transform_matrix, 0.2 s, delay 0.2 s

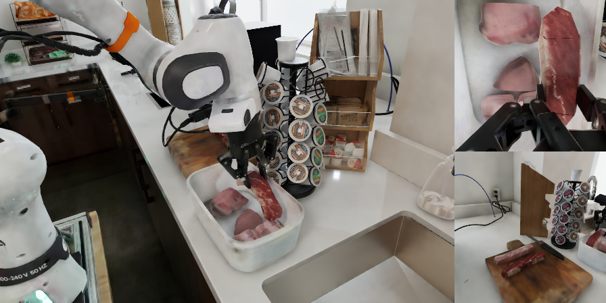R 465 -67 120, 15 -2 -99, 99 3 15, 40. Camera 199 -550 512, 34 80 -50, 90 -43 -8
matrix: -0.022 0.988 0.153 0.465 1.000 0.026 -0.018 -0.067 -0.022 0.152 -0.988 0.120; gripper: 0.040

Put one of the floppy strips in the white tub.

matrix: -0.044 0.987 0.155 0.463 0.999 0.044 0.004 -0.062 -0.003 0.155 -0.988 0.087; gripper: 0.000
